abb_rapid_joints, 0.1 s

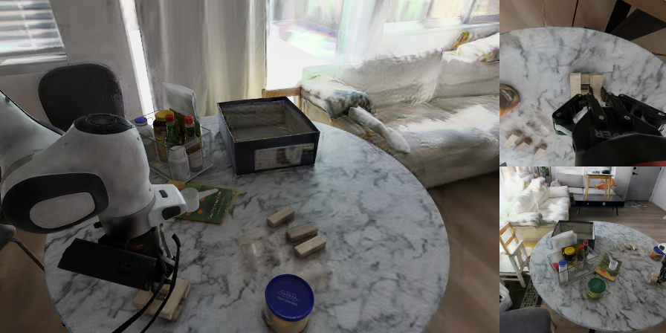R joints -24 10 1 -148 0 158 -42, 409 -168 44, -2 0 -100, -33 94 0, 24. Camera 222 -531 569, 68 47 -57, 57 -82 0
MoveAbsJ [-23.6,9.7,1.4,-147.7,-0.2,157.9,-42.0], vmax, fine, tool0;
g_MoveTo 23.5;

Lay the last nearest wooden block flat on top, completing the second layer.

MoveAbsJ [-24.3,11.7,1.9,-147.3,0.9,160.4,-44.3], vmax, fine, tool0;
g_MoveTo 0.0;
